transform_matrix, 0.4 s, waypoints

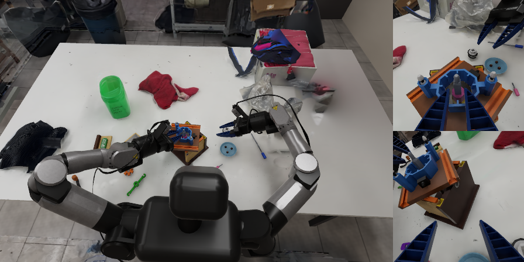R 478 -120 137, 6 87 -49, 90 -26 -36, 62. L 417 82 187, 62 -66 -42, -73 -68 -1, 21. Camera -130 -32 1051, 55 3 -83, 5 -100 0
right matrix: 0.441 0.895 0.058 0.478 0.421 -0.263 0.868 -0.120 0.792 -0.359 -0.493 0.137; gripper: 0.062
left matrix: 0.282 -0.735 0.617 0.417 -0.314 -0.678 -0.664 0.082 0.907 -0.007 -0.422 0.187; gripper: 0.021

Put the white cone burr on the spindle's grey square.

right matrix: 0.219 0.947 0.233 0.551 0.664 -0.320 0.676 -0.188 0.715 0.006 -0.699 0.071
left matrix: 0.280 -0.735 0.618 0.417 -0.315 -0.678 -0.664 0.082 0.907 -0.009 -0.422 0.187
